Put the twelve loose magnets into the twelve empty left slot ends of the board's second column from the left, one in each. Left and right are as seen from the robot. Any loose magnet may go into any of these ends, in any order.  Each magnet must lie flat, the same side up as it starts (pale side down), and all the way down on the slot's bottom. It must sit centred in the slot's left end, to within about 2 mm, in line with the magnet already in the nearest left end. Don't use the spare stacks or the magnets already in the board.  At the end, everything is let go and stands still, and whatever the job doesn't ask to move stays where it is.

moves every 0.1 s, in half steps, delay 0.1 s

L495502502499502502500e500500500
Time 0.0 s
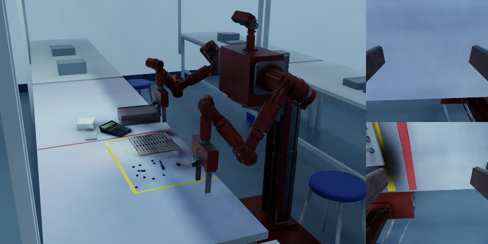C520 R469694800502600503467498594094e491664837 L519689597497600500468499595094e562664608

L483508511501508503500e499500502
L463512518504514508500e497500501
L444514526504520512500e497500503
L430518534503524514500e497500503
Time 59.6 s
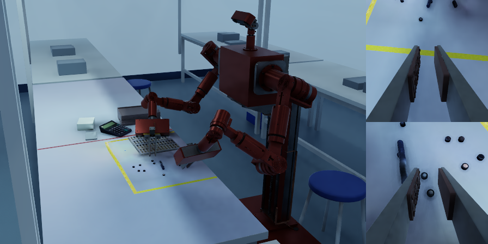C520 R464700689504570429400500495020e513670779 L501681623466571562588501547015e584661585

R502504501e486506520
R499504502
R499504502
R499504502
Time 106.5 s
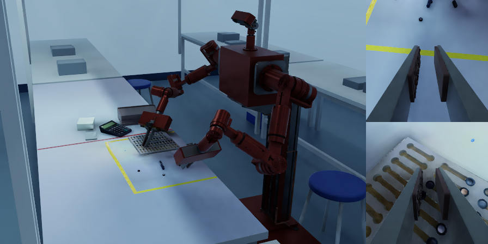C520 R450704728464570438414501551014e491663840 L501681623466571562588501547015e584661585

R504474506504498500500
R502482505
R500494500
hold
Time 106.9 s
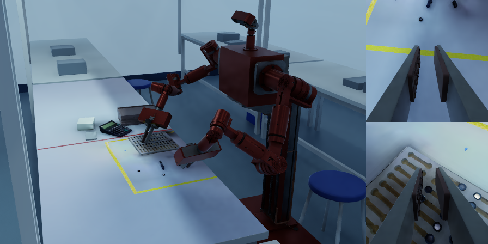C520 R450700728464570439414500551014e490662839 L501681623466571562588501547015e584661585

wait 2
R496498494e500502494
R482496472497504501500e496506475
R469494446493506502500e491508448
R461492422493506502500e492510424
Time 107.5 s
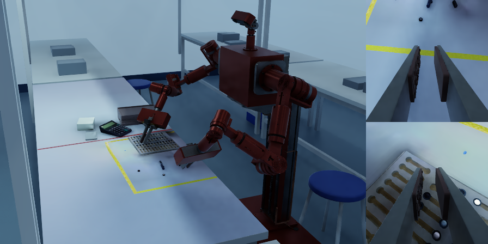C520 R448700725463570439415501553014e489663835 L501681623466571562588501547015e584661585

R457492403493508502500e492510401
R465494387494508500500e497508386
R476500380496506499500e503502375
R487504378498506499500e512496374
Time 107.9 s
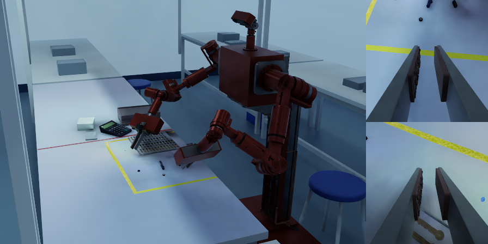C520 R438699701458567439419503559014e489664811 L501681623466571562588501547015e584661585

R508506375e522490372
R525510379503502499500e530484379
R538514390505500498500e533478386
R546512404506496500500e535478404
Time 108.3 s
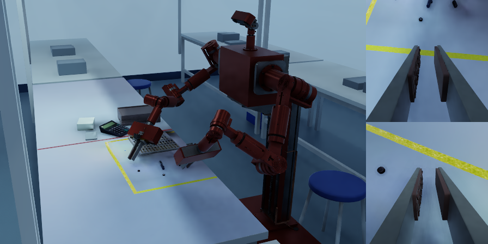C520 R442702676458569441420503561014e494662787 L501681623466571562588501547015e584661585

R547512425506496500500e535480423
R540508444e529484445
R525504467502498501500e518490468
R509500488e507496486
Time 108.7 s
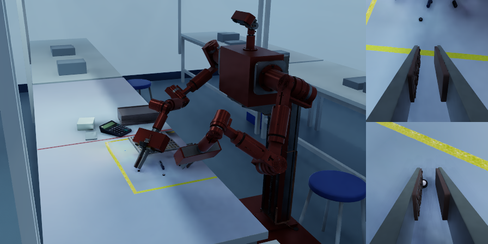C520 R449704664459570442419501559014e499659775 L501681623466571562588501547015e584661585

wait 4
R500502500
R500504500
R500506500
R500506500
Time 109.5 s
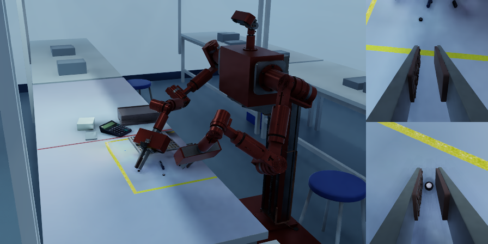C520 R449704664459570442419501559014e500658773 L501681623466571562588501547015e584661585

R500506500
R500504500
R500504500
R500506500
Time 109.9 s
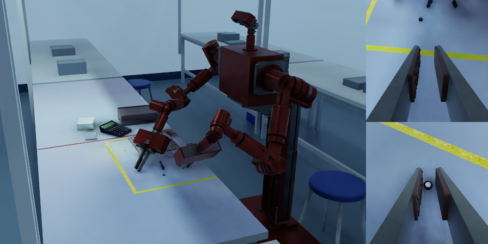C520 R449705664458570442419501559014e500659773 L501681623466571562588501547015e584661585

R500506500
R500504500
hold
hold
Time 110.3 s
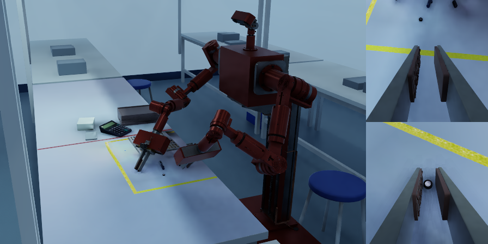C520 R449706664458570442419501559014e500659773 L501681623466571562588501547015e584661585

hold
hold
R500500500500500500492
R500500500500500500492
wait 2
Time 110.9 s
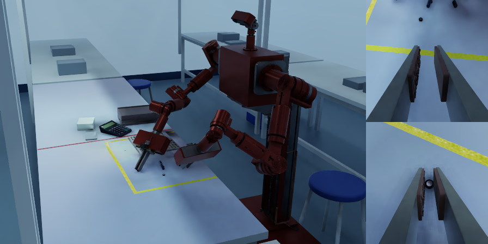C520 R449706664458570442419501559009e500659773 L501681623466571562588501547015e584661585

hold
R502488501
R500476500
R500472500
R500474500
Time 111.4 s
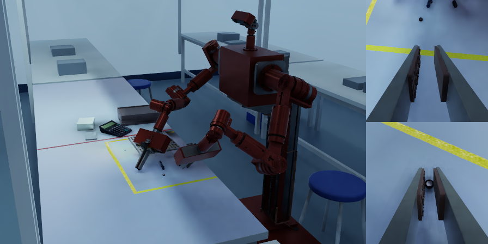C520 R450703664459571442419501559009e500658773 L501681623466571562588501547015e584661585

R498488499
hold
hold
hold
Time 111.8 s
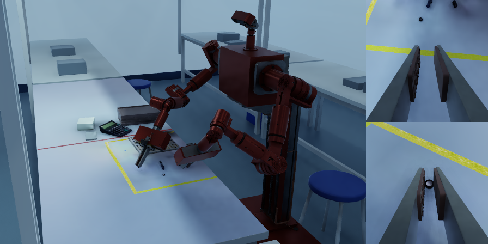C520 R450701664459570442419501559009e498658774 L501681623466571562588501547015e584661585

hold
R495500507e495502507
R483500528498502499500e488510527
R469500557494504498500e478522554
R458502585494506498500e472530581
R458504608496506499500e474532601
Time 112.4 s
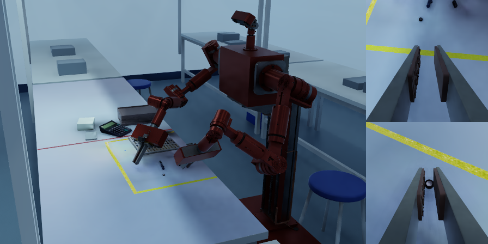C520 R444700674458569441420503560009e495661785 L501681623466571562588501547015e584661585

R466506626e477532620
R479508637e483530632
R497510642e495524637
R513514639502498501500e503516636
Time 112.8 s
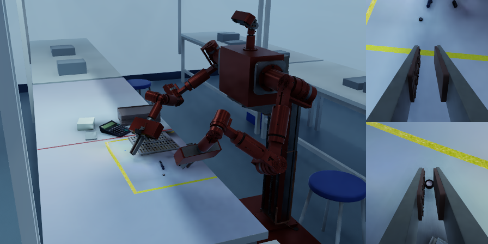C520 R440700698457568441421504561009e492666806 L501681623466571562588501547015e584661585

R524514626506496502500e509506625
R531512607506496500500e511500602
R530510581506496500500e512496577
R518508549e509496546
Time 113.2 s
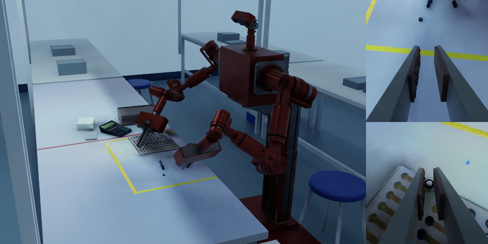C520 R445702722458569441419501559009e493668829 L501681623466571562588501547015e584661585

R504504518e503498516
R500502504
hold
hold
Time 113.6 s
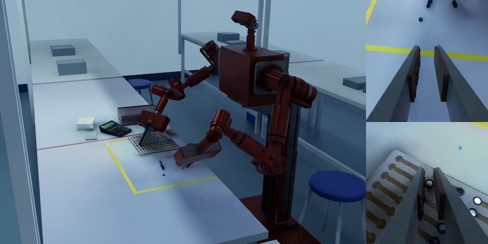C520 R446703727458570442419500559009e494668834 L501681623466571562588501547015e584661585

hold
R503502499
R503504499
R500506500
R500506500
R500504500
R500504500
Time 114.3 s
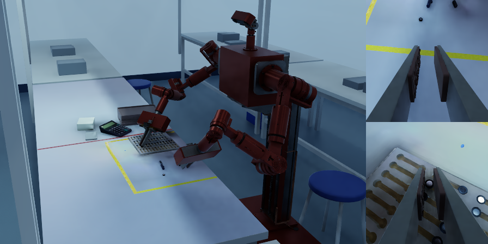C520 R447704727459570442419501559009e494668834 L501681623466571562588501547015e584661585

R501506498
R500506500
hold
hold
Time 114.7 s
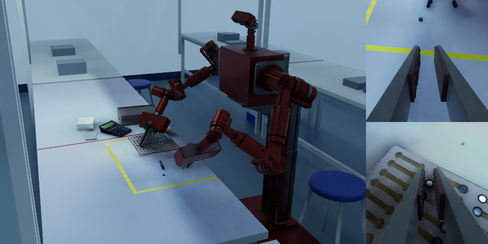C520 R447705727459570442419501559009e495668835 L501681623466571562588501547015e584661585

hold
hold
R500500500500500500506
R500500500500500500506
hold
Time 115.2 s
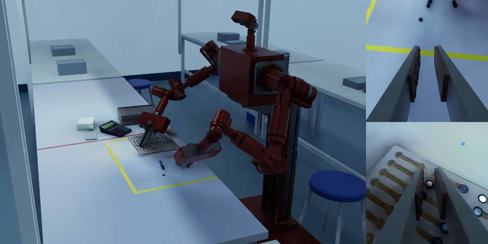C520 R447705727459570442419500559013e495668835 L501681623466571562588501547015e584661585

hold
R498490495
R496480492496500500500
R501476498497500501500
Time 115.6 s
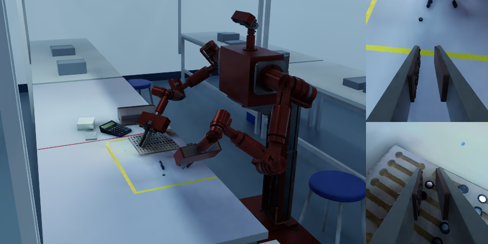C520 R447704726459570442419501559014e494668834 L501681623466571562588501547015e584661585

R504474506503500499500
R502482505
R499492502
hold
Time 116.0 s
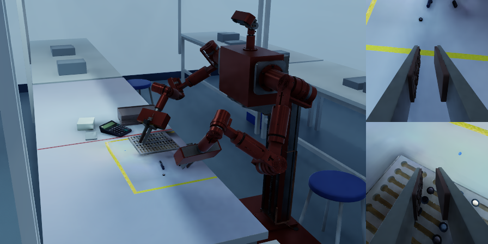C520 R447700726459570442419501558014e493667833 L501681623466571562588501547015e584661585

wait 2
R500500489e498502489
R497500461500496500500e496506464
R496500424497490501500e496510435
R501500392496486500500e502512409
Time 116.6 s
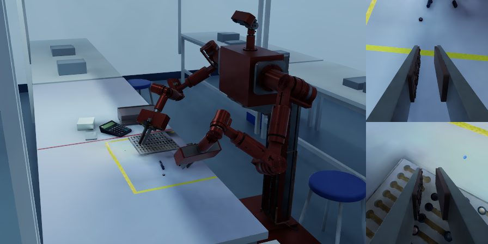C520 R446700719461570440417501556014e493668825 L501681623466571562588501547015e584661585

R516500365496482499500e507510383
R532502350496480499500e515504371
R552504340498476499500e526496367
R576506340500474500500e534488366
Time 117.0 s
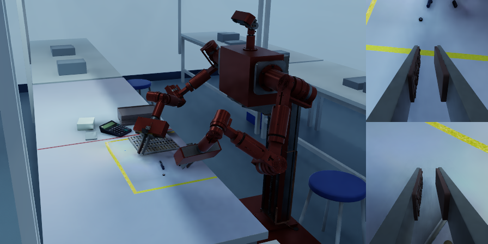C520 R452701688471569434409502542014e496668801 L501681623466571562588501547015e584661585

R594510349500472500500e543482377
R599510370502472501500e546478391
R596506397502476501500e545478412
R582504422502482501500e537480433
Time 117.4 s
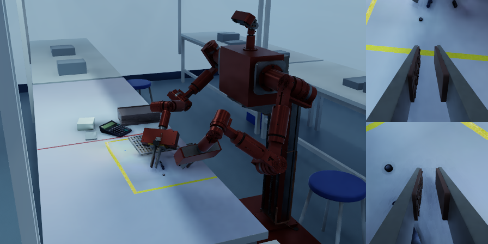C520 R472704660484570430403501524014e504665779 L501681623466571562588501547015e584661585

R551502453502488501500e523486460
R519500483e507494486
R503498497
hold
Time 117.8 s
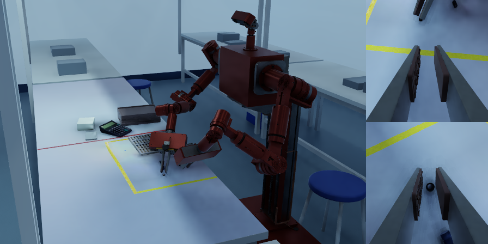C520 R479704654487570430402501518014e508663772 L501681623466571562588501547015e584661585

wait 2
R500502500
R500504500
R500504500
R499506502
R500506500
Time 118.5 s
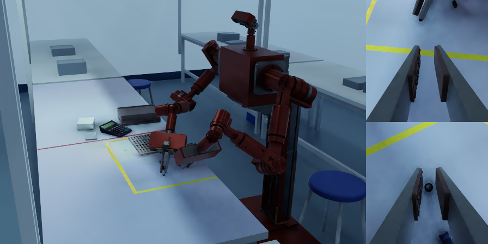C520 R478704654487570430402500519014e507663772 L501681623466571562588501547015e584661585

R500506500e488496504
R500504500e485496505
R500504500
R500504500
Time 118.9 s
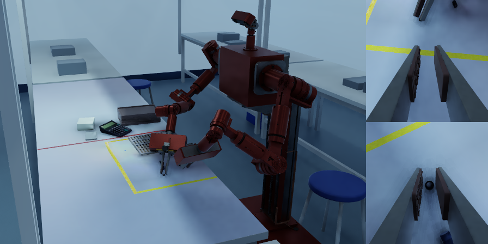C520 R479705654487570430402500518014e506663772 L501681623466571562588501547015e584661585

R500506500
hold
hold
hold
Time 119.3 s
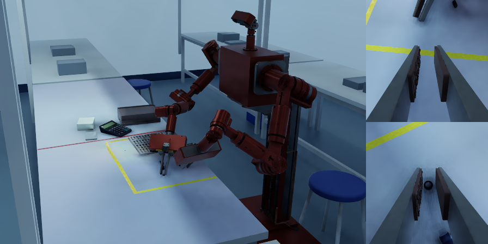C520 R478706654487570430402500519014e506663772 L501681623466571562588501547015e584661585

hold
hold
R501502503
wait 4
R500500500500500500491
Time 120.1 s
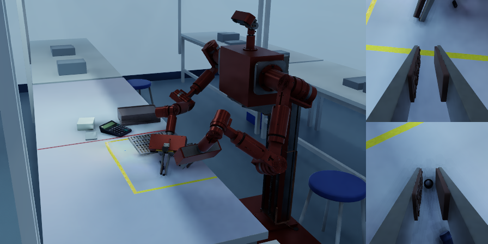C520 R478706654487570430402500519014e506663773 L501681623466571562588501547015e584661585

R500500500500500500491
hold
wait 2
R500488500
R500476500
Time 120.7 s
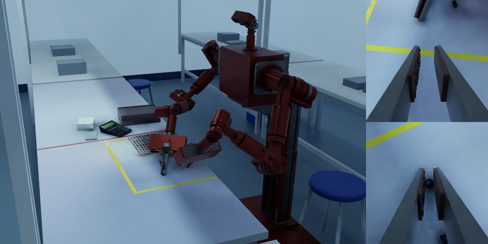C520 R479706654487570430402501518009e506662773 L501681623466571562588501547015e584661585

R500472500
R500476500
R500488500
hold
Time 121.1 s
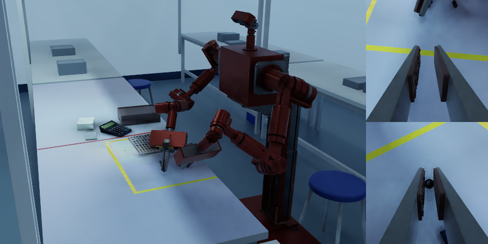C520 R479701654487570430402501518009e505662772 L501681623466571562588501547015e584661585

hold
hold
R486500508500504500491e495502507
R457500535498510499491e481508529
R421500571498518499492e462516563
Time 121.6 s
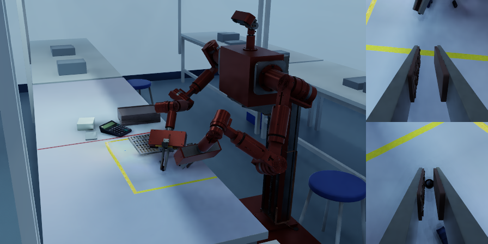C520 R475700657485570430402501522009e502663777 L501681623466571562588501547015e584661585

R397502605497526501492e452518591
R392502633497530501492e449520616
R397508658499530502492e453514634
R412508670502530501492e461508646
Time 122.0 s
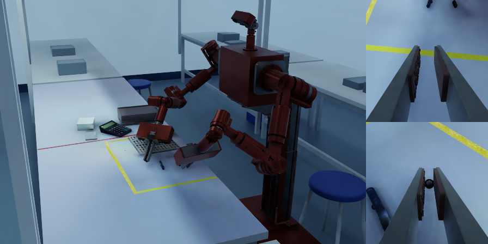C520 R455700680472568432408501539009e494665795 L501681623466571562588501547015e584661585

R437510671503526499492e472498645
R460512660503522499492e485492639
R480512635504518500492e496488616
R489512607504514500492e502486588
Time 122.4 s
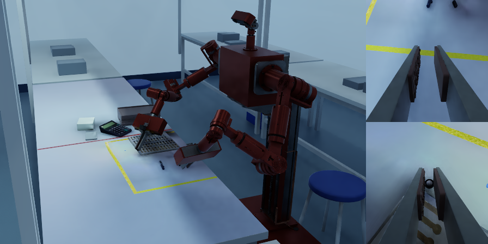C520 R443702717460569441418501557009e489665824 L501681623466571562588501547015e584661585

R496508564503510499492e502490552
R500504523e502496518
R499500504
hold
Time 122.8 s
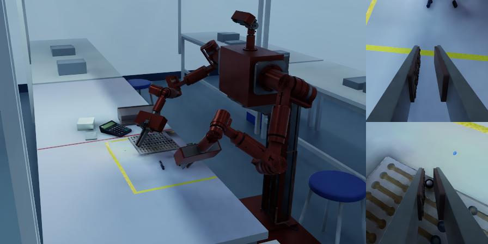C520 R443703726457570443420500561009e489664834 L501681623466571562588501547015e584661585

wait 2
R502504501
R502506501
R500504500
R500504500
R500504500
